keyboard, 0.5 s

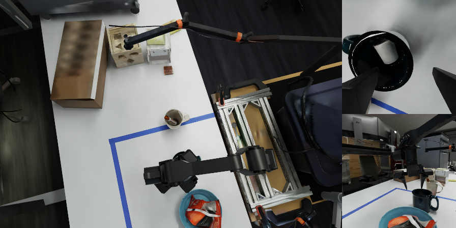R 25 959 24, 7 100 5, -74 9 -66, 72. Camera 1078, 0 96 26, 100 0 0

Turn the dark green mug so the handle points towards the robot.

> d15 r24 w9 e6 j1 x2
